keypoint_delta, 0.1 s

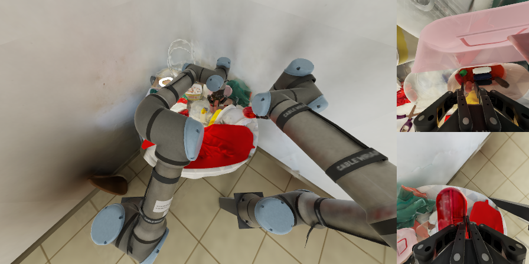R 358 571 399, 1 100 4, 6 4 -100, 5. L 145 704 578, 1 99 -11, 100 -1 -7, 31. Camera 762, 2 89 46, 100 -3 0

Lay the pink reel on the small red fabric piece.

R500500500501500495500500505 L500501499469501502531500498
